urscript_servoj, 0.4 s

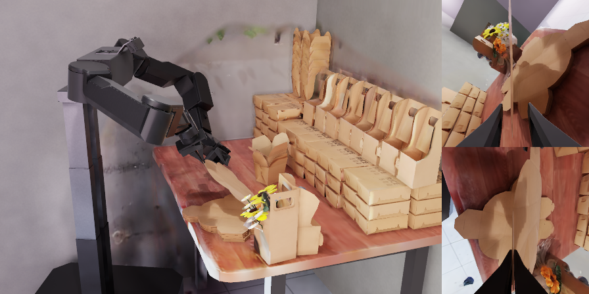R joints -82 45 108 -127 -40 10 60, 336 -114 203, 40 24 -88, 86 22 45, 2. L joints 54 -43 -111 92 7 26 22, 387 68 105, 38 -92 -13, -62 -15 -77, 29. Camera 563 -1705 835, -10 93 -34, 99 10 0
servoj([-1.4347, 0.7939, 1.8790, -2.2228, -0.6946, 0.1750, 1.0444]) # right
rq_move(251) # right
servoj([0.9366, -0.7545, -1.9382, 1.6038, 0.1285, 0.4478, 0.3867]) # left
rq_move(182) # left

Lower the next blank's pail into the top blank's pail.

rq_move(255) # right
servoj([0.9431, -0.6901, -1.9240, 1.5614, 0.1462, 0.4372, 0.3621]) # left
rq_move(197) # left
